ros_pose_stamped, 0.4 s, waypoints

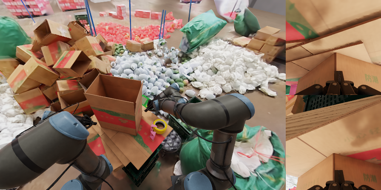R 533 -92 809, -20 71 -67, -96 -27 1, 1. L 429 308 812, 19 -72 -67, 97 26 0, 0. Camera -61 -24 1645, 68 -5 -73, -6 -100 1
right_pose: {position: {x: 0.5330, y: -0.0923, z: 0.8092}, orientation: {x: -0.726, y: 0.555, z: 0.325, w: 0.243}}
right_gripper: {position: 0.0006}
left_pose: {position: {x: 0.4293, y: 0.3075, z: 0.8122}, orientation: {x: 0.556, y: 0.726, z: -0.247, w: 0.320}}
left_gripper: {position: 0.0000}

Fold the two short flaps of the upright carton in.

right_pose: {position: {x: 0.5300, y: -0.1117, z: 0.8259}, orientation: {x: -0.728, y: 0.553, z: 0.321, w: 0.247}}
right_gripper: {position: 0.0004}
left_pose: {position: {x: 0.4297, y: 0.3181, z: 0.8268}, orientation: {x: 0.553, y: 0.728, z: -0.246, w: 0.321}}
